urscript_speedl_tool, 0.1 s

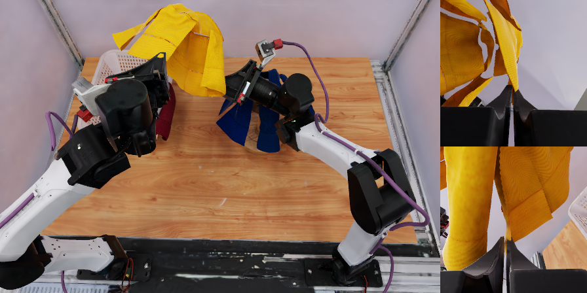R -34 607 516, -89 -27 37, -3 84 54, 4. L -130 470 462, -12 5 99, -3 -100 5, 2. Camera 962, -2 87 50, 100 2 0

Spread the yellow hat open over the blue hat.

speedl(in_tool([0.012, -0.022, -0.010, -0.05, -0.01, -0.15]), a=5) # right
rq_move(255) # right
speedl(in_tool([0.006, 0.004, 0.002, 0.03, -0.10, -0.10]), a=5) # left
rq_move(255) # left
